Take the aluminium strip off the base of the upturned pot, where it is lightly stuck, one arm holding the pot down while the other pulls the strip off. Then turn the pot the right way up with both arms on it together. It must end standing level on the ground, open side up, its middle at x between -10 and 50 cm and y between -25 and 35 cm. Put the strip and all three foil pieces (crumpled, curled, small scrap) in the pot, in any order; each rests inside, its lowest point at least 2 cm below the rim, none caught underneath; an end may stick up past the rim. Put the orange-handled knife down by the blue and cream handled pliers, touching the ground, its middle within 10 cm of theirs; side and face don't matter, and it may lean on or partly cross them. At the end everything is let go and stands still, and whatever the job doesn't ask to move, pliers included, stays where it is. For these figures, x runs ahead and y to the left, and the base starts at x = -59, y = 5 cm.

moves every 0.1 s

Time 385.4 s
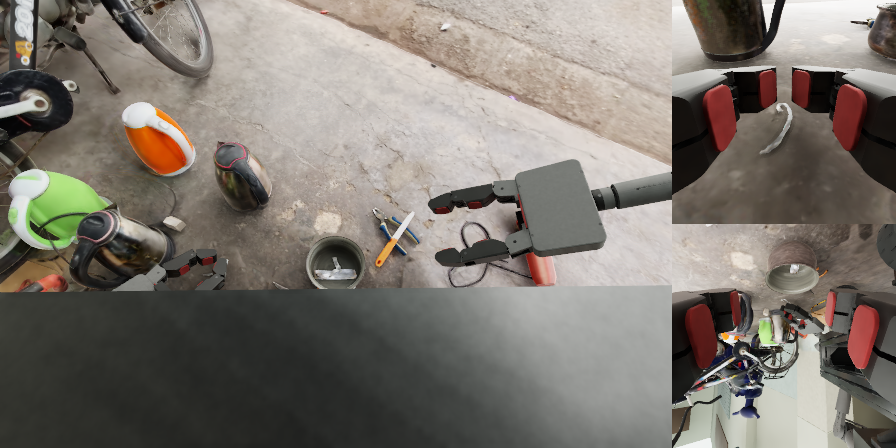C565 R561667325415553499501499400106e669570270 L416719324559536573576506436012e373619219 E500565

hold
hold
hold
hold
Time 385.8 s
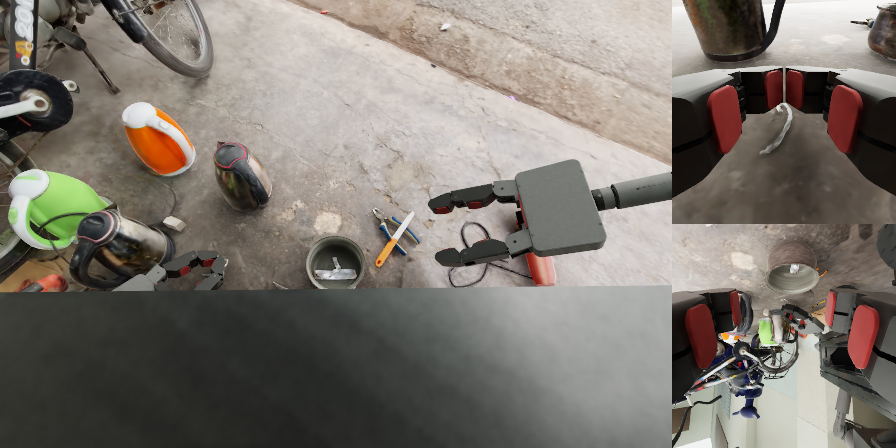C565 R561667325415553499501499400106e669570270 L416719324559536573576506436006e373619219 E500565

hold
hold
hold
hold
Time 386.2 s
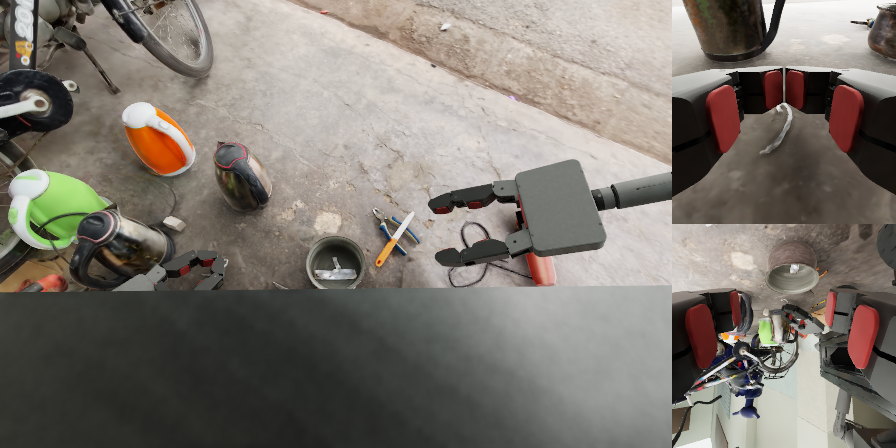C565 R561667325415553499501499400106e669570270 L416719324559536573576506436003e373619219 E500565

hold
hold
hold
hold
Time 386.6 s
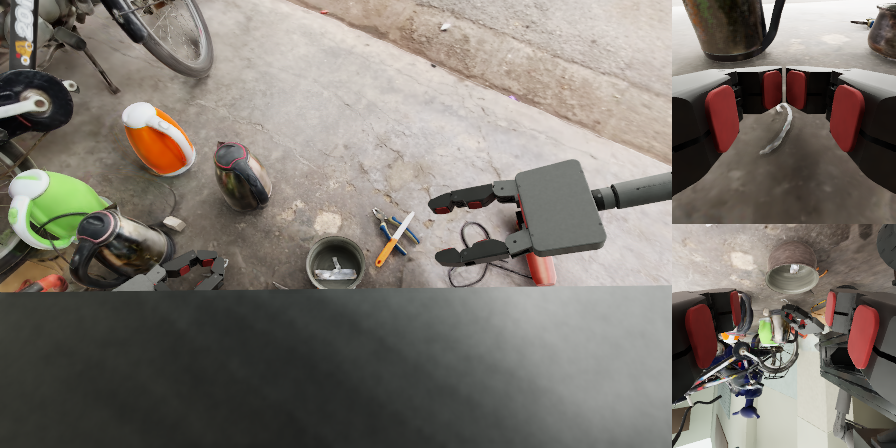C565 R561667325415553499501499400106e669570270 L416719324559536573576506436003e373619219 E500565

hold
hold
hold
hold
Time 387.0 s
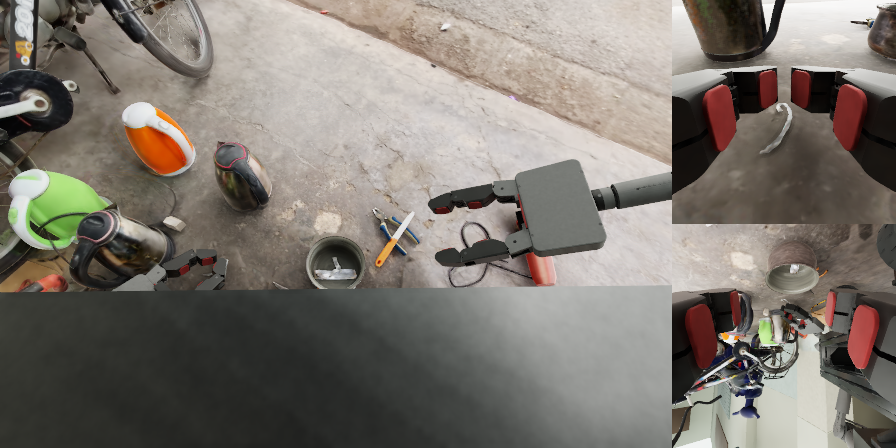C565 R561667325415553499501499400106e669570270 L416719324559536573576506436006e373619219 E500565

hold
hold
hold
hold
